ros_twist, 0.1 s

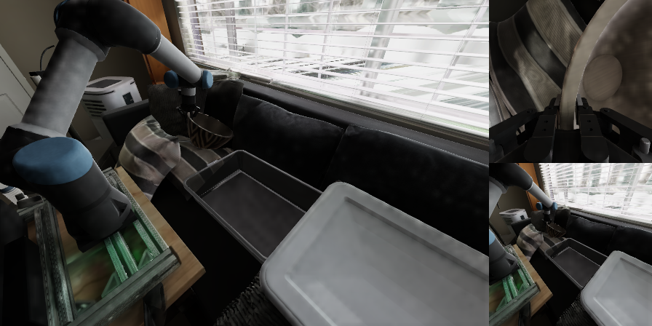R 555 479 273, -20 8 -98, 90 -38 -22, 15. Camera 67 -539 782, 52 59 -62, 71 -70 -6

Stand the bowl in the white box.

twist: {linear: {x: -0.007, y: 0.000, z: 0.055}, angular: {x: 0.00, y: 0.00, z: 0.00}}
gripper: {position: 0.000}
